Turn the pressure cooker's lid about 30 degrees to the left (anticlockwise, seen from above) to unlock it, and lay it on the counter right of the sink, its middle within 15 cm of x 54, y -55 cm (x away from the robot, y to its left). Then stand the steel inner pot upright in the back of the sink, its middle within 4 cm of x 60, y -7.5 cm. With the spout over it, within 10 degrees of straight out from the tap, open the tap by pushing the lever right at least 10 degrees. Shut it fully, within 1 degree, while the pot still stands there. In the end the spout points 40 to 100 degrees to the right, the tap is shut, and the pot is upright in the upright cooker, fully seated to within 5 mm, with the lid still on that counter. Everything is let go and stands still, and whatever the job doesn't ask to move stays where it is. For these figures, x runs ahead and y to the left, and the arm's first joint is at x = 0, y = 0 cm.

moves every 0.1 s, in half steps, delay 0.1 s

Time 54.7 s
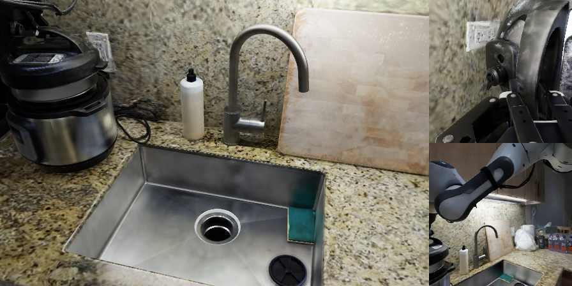C536 R402574460509579561496561421025e432499311

R496498503
R496498503
R498498504
R515496483502508501490
R532494463502518501490
R569492421502538501490
R604488380501554498490
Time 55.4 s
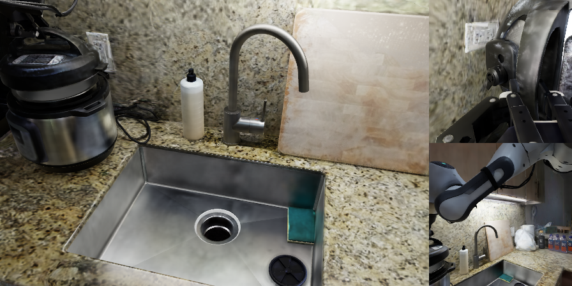C536 R404575458510579560490561421025e431499308

R636486351500564496490
R650484336501568494490
R661488337502568492490
R665494342502566492490
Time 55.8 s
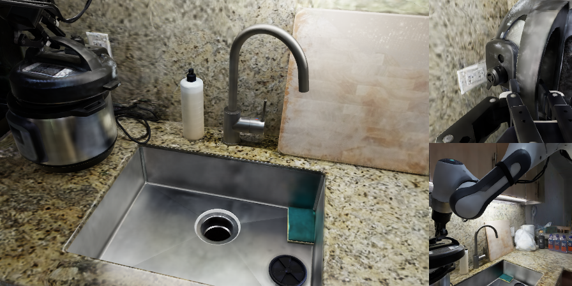C536 R418575444524580555470560426025e429496297

R671504353503562495490
R674512364503558495490
R677520377502556496490
R677524386502552496490
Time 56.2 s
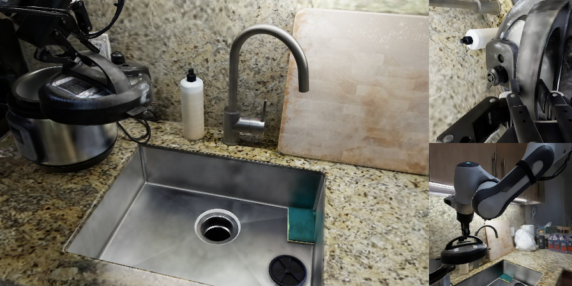C536 R445578424541580544448560439025e426496282

R676526392503550495490
R674526395501548494490
R672524399501548494490
R670524400501546494490
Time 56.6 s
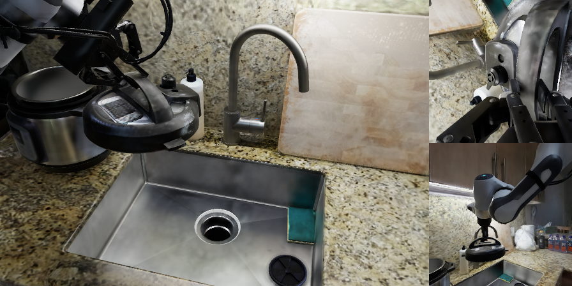C536 R467583412549580534437559450025e425496278

R668524403501546494490
R667524405501546494490
R667526410503544495490
R667532419503542495490
